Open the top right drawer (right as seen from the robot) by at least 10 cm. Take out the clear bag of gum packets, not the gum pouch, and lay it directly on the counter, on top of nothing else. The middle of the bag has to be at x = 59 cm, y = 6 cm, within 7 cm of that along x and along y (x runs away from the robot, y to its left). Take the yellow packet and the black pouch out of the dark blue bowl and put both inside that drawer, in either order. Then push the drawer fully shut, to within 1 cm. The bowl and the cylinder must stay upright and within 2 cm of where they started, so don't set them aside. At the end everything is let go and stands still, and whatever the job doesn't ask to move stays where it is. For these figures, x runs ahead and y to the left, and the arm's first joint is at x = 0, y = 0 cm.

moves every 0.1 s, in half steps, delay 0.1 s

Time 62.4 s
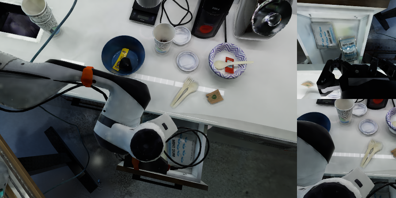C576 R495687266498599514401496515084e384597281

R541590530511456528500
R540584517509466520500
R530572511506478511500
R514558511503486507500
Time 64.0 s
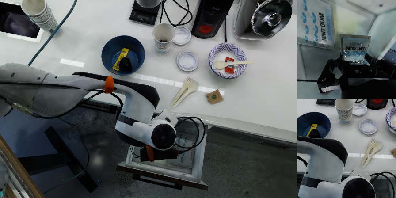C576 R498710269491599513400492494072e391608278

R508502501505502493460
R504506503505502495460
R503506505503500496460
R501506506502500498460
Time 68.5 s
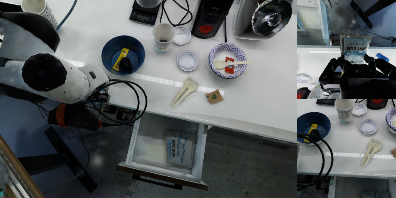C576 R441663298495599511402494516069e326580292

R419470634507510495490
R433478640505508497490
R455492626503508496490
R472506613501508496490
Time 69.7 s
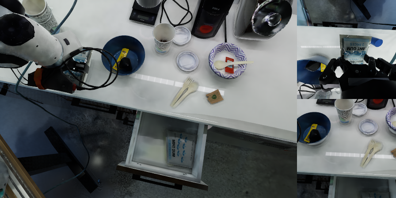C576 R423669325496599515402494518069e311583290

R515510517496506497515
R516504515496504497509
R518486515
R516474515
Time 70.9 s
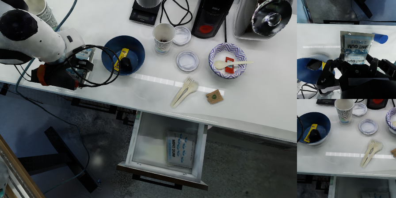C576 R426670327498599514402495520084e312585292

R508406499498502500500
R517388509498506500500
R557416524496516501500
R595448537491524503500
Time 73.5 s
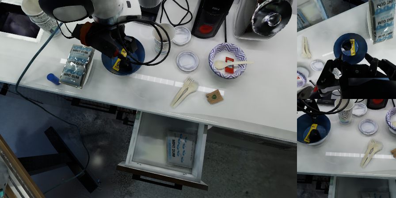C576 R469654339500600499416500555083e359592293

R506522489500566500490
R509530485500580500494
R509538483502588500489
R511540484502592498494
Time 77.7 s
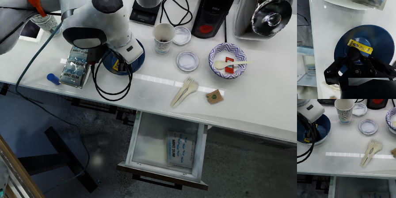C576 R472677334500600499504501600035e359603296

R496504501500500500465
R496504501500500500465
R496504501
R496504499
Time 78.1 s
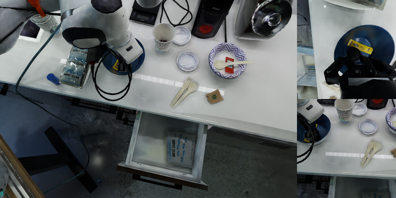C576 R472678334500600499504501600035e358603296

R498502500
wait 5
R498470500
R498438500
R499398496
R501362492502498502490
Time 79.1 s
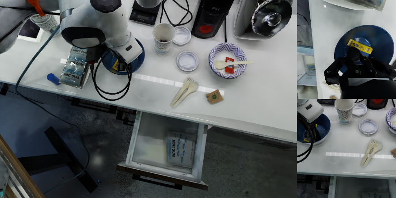C576 R473675334501600499504501600035e358601296

R511362459502486502490
R525378427504474503490
R540420387504462503490
R549456360504456503490
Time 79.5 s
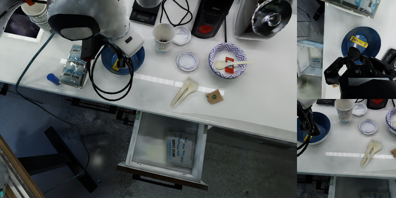C576 R476658327503600501494499600035e359594294

R554478345504452501490
R556484343504450499490
R557482348505448495490
R560478354505448493490
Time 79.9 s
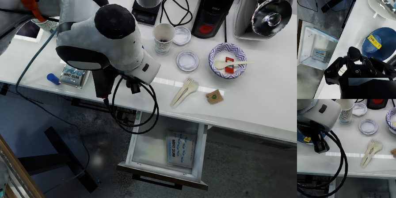C576 R485658302501600503469498595035e365591291

R562474357507448493490
R563474359507446493490
R567488362509444494490
R568502366509442494490
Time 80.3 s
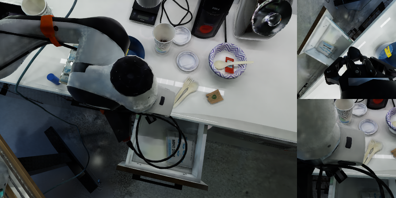C576 R493658279502600505444497583035e373589286

R564542391510442492490
R559576419510442492490
R547608464508450491490
R540628495508456491490
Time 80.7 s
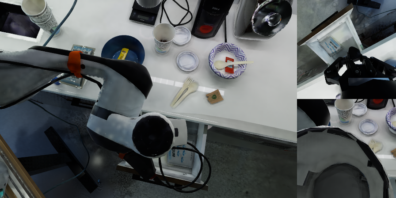C576 R499670263500599510423494563035e382590281

R537634511504462490490
R537636511502466490490
R537622507500476490490
R540608503499484492490
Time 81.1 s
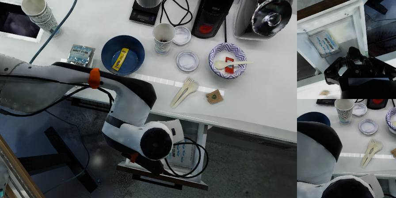C576 R499693266500599513412493548035e386597280

R540594501499492492490
R542586501499496492490
R541568499499500492490
R537554498499500494490
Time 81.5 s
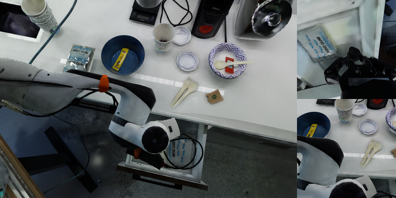C576 R500709268500599513411494544035e388605280

R533542498
R531534497501500494490
R529532497501502494490
R527534495501502494490
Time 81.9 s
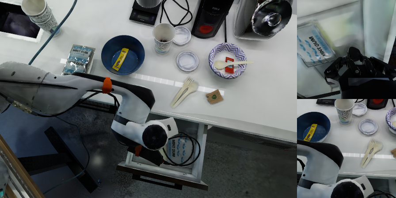C576 R499716270500599513410494544035e389609280

R528522493501502494490
R530510489501502494490e517512487
R532500489501502494518e517506485
R530498489501502494518
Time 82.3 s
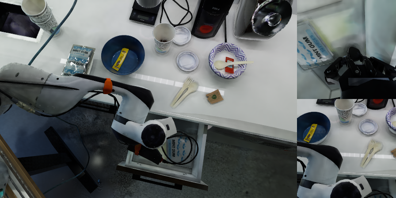C576 R499719270500599513410495544035e389611280

R530496489501502494518
R526494488501502496512
R524494490
R517494493
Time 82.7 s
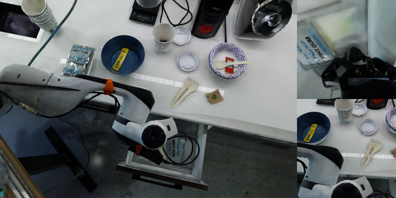C576 R502719269502599513410496544054e390611279

R511498496
hold
hold
R496502501
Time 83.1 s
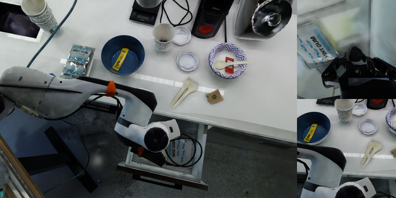C576 R503719269503599514411497545054e391611278

R496504501
R496504499
R495470495
R495438491
R493388484
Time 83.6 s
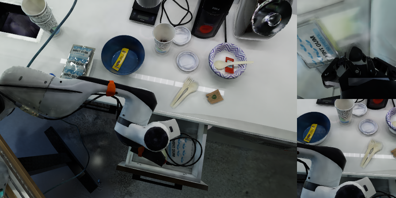C576 R504717268504599513410498544054e391610278

R483350479
R473324479503502507500
R467312480505502507500
R462312485505502509500
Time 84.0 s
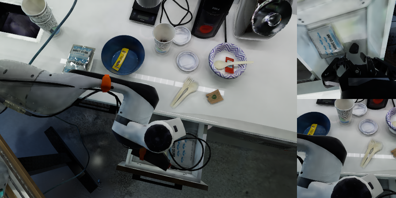C576 R507696265506599510410501543054e388602279

R461318491503500509500
R456326510498500510500
R453334526496498510500
R437374570494498509500
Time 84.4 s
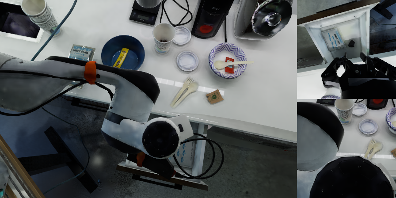C576 R505669264505600508409501542054e384591279

R426410609494498509500
R417454638494500509500
R413480649494500509500
R411492645495500507494
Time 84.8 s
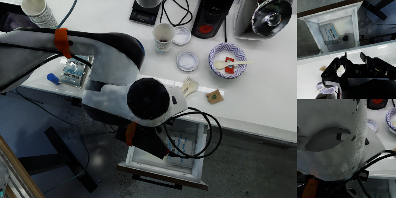C576 R496659284504600506408501540054e375586283

R413494637495502507494
R418496632493502507493
R420498630493502507500
R424498631491502506500
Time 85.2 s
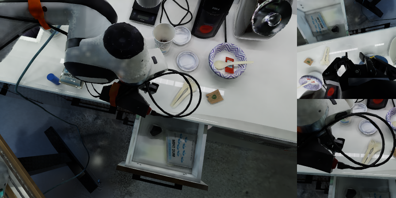C576 R485659308503600505408500539047e365586289

R426498633491500506500
R428498631491500505500
R431498628491500505500
R441496601491502505495
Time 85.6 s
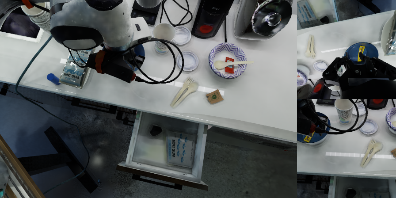C576 R474660331502600503408501538047e359589292

R454496579491502506495
R473496540493502507500
R486494512493502507500
R495494493495504505500
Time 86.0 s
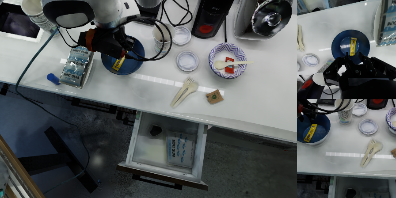C576 R469660343503600502407502538042e357591294

R496494487495504505500
R494494487495502505500
R492494490495502505500
R493494493497502506500
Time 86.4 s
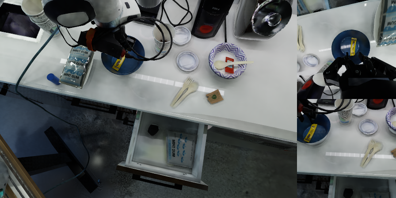C576 R469660341502600500408501538042e358591293

R494494497
R496494497
R498496500
R498496502
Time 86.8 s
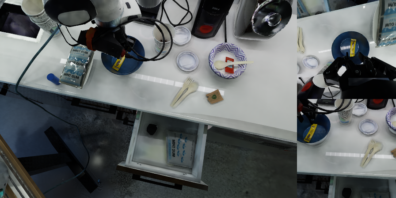C576 R469660341500600499408501539042e359591293

R498498502
R498498502
hold
hold
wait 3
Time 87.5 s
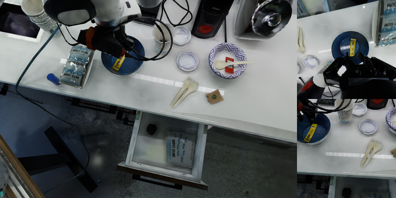C576 R468659341500600499408500539042e359591293

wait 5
R496526499
R494550501500502500500
R493574503
R500588502501504496500
R506588501499504492500
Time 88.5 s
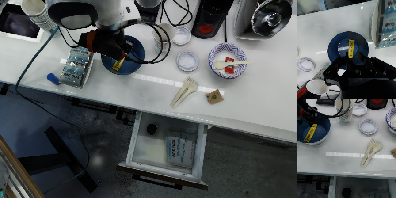C576 R466666341496600499408497539042e359592293

R510584502499504492500
R512566502500504490500
R514550502502502490500
R516538503502502490500
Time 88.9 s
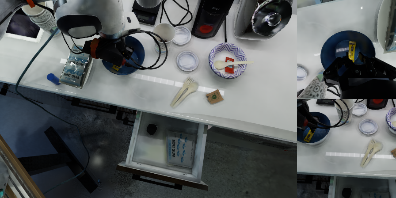C576 R465677341496600498408497540042e359596295

R516534501504502490500
R516534501504502490500
R516536501501502492500
R516530501501502492500
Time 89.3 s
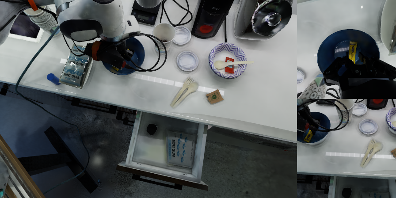C576 R465680341496600499409497541042e359597295

R516522501501500492500
R518512501502500490460
R518504501502500490460
R518504501502500490461
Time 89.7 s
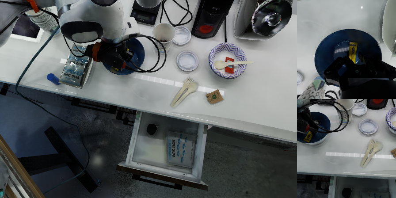C576 R465681341496600498409497541030e359598295

R518504501502500490470
R516504501501500492476
R516504501503500492477
R516506501503500492478
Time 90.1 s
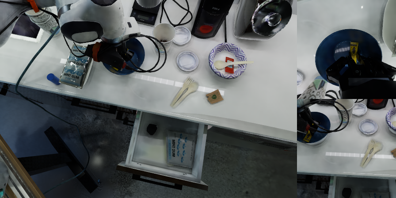C576 R465681341496600498409497541022e359598295

R516506501503500492478
R514506498501500492490
R511506496499500494490
R505506497
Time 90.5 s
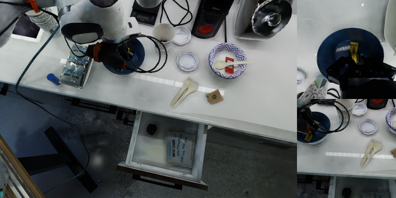C576 R467681342499600500409499542022e358598295

R503506496
R501506496
R501504496
R500504498
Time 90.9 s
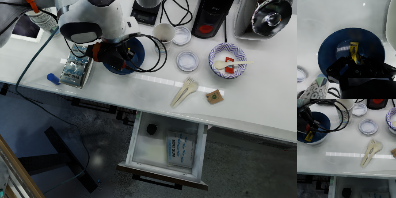C576 R467681342500600499409501541022e357599296

R500504498
R500504498
R500504498
R500504498
R500504498
R500504498
R500472498
R500440498
R501396494
R497358493
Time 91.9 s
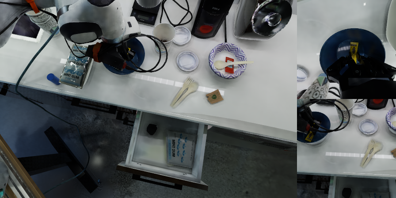C576 R469678341502600499409502541022e357598296

R501358458
R509370426503498509490
R521410384502498511490
R527444357502500513490
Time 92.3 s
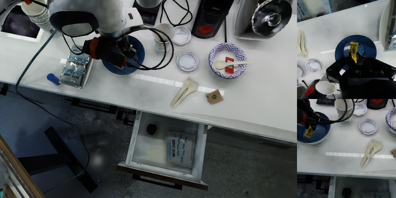C576 R473662332503600499409503541021e359593294

R530468343502500513490
R530476341502500513490
R527476344504500511490
R526472350504498511490
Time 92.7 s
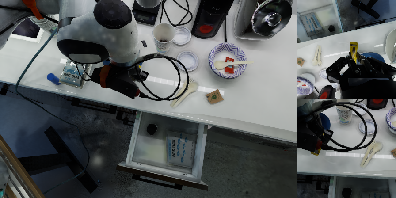C576 R482662306500600498409501542021e364589291

R528468353504498511490
R530466355505498509490
R531466357506498509490
R533466358506498509490
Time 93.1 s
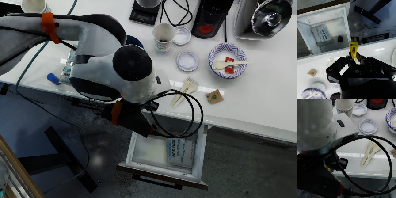C576 R489662281498600498409499541021e372588286

R533470358506500511490
R535476360506500511490
R538510379506498511490
R540540397506498511490
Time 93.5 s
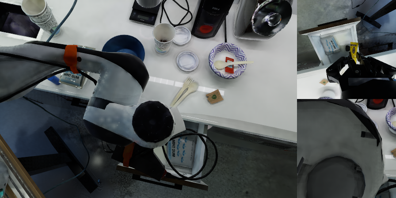C576 R496664255495600499409496542021e382588280

R537582440506496509490
R538612470503496507490
R537634496501496504490
R537644511
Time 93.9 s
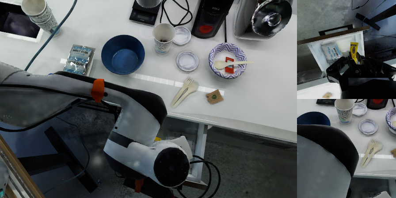C576 R499681245490599502410490542021e391594274

R532632514
R526616513
R522598514
R517586517
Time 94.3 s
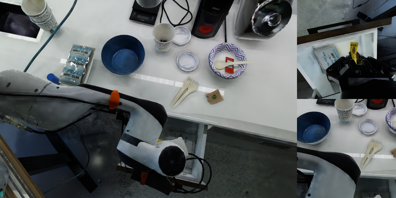C576 R499704244489599500409489541021e395605273

R515564519
R513548519
R513534521
R511526520
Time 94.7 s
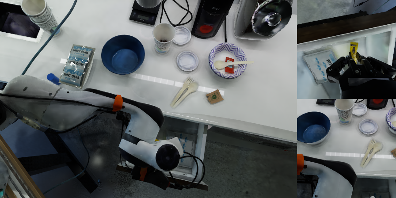C576 R498716245489599500409490541021e396611273

R510522522e508498489
R508522522e508496489
R511510520
R511496516
